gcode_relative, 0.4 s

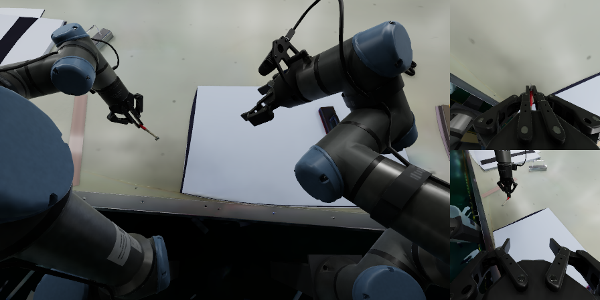R 425 -63 284, 29 53 -80, 87 -48 0, 88. L 484 306 96, -21 -24 -95, 77 -64 0, 9. Camera 74 2 748, 43 0 -90, 1 -100 0

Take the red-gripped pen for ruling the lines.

T1 G91 G1 X2.6 Y19.8 Z-8.3 A0.3 B-0.3 C3.9 S87.6
T2 G91 G1 X-2.9 Y-6.1 Z3.8 A-0.8 B0.8 C3.7 S0.3
